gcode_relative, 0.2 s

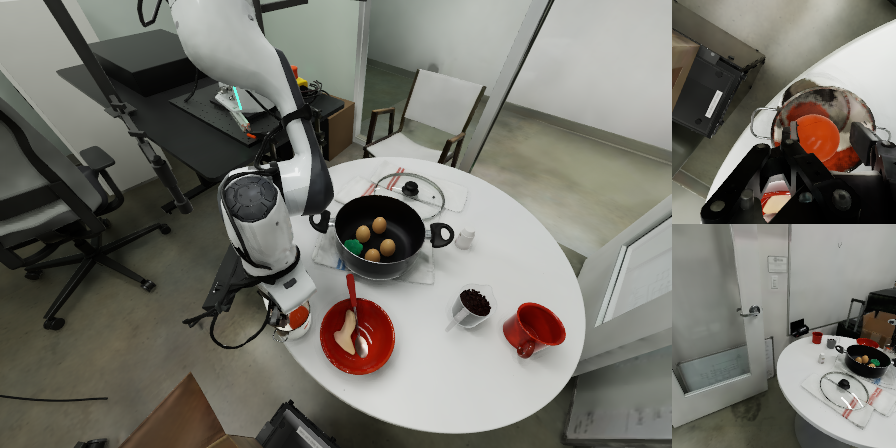R 545 -426 71, -1 0 -100, -54 84 1, 48. Camera 775 -556 631, -40 53 -75, 79 61 1

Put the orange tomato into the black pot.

G91 G1 X-0.2 Y0.1 Z-4.7
